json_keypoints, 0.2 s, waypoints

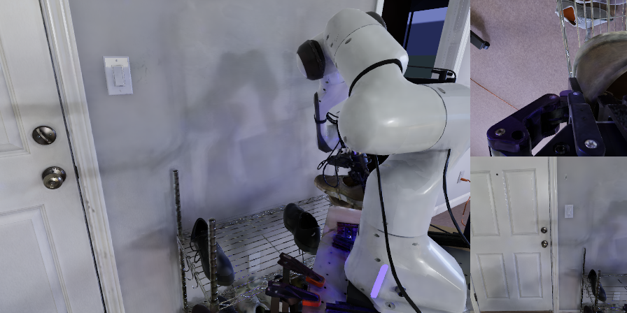R 15 -609 -39, -37 3 -93, 60 -76 -26, 9. Camera 86 527 471, 39 -86 -34, -91 -41 0
{"arm": {"points": [58.6, -612.9, 72.3, 5.9, -598.3, -35.6, 23.4, -620.5, -43.1]}}

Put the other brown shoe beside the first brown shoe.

{"arm": {"points": [48.1, -635.3, 17.8, -1.5, -626.9, -91.5, 11.7, -640.9, -96.8]}}
